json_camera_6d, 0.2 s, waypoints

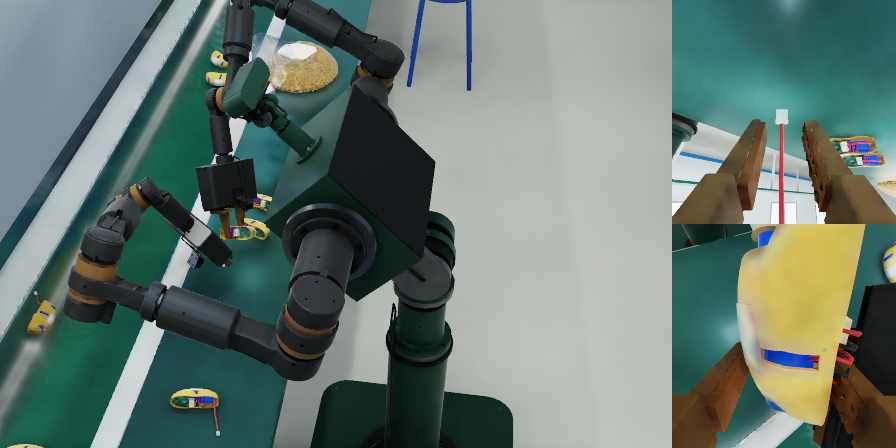R -216 15 1938, 13 98 14, -56 19 -81, 36. L -244 75 1965, 41 51 76, -64 -44 63, 19. Base. Camera 1331, 0 -79 -61
{"right": {"position": [-0.216, 0.015, 1.938], "rotation": [0.821, -0.025, -0.570, -0.556, 0.189, -0.809], "gripper": 0.036}, "left": {"position": [-0.244, 0.075, 1.965], "rotation": [-0.656, 0.741, -0.142, -0.636, -0.441, 0.633], "gripper": 0.019}, "base": [0.000, 0.000, 0.000]}

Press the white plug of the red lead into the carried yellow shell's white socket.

{"right": {"position": [-0.216, 0.015, 1.938], "rotation": [0.821, -0.025, -0.571, -0.557, 0.189, -0.809], "gripper": 0.029}, "left": {"position": [-0.244, 0.075, 1.965], "rotation": [-0.657, 0.740, -0.143, -0.636, -0.442, 0.633], "gripper": 0.014}, "base": [0.000, 0.000, 0.000]}
